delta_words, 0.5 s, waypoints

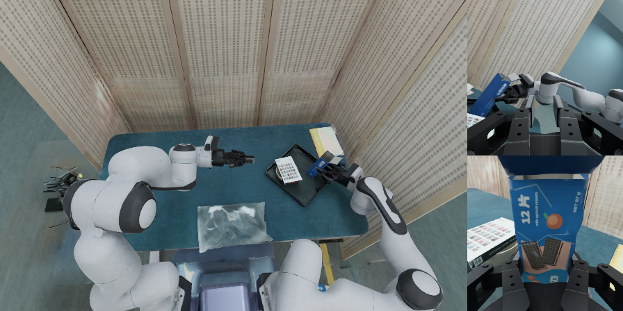R 462 1072 637, -67 27 69, 71 -6 71, 48. L 71 858 543, 100 -2 -7, -7 -53 -85, 24. Camera 1192, 0 84 55, 100 0 0

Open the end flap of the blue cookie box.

R down 5 away 1 tipaway 0 open 8 L right 0 tipaway 0 close 1
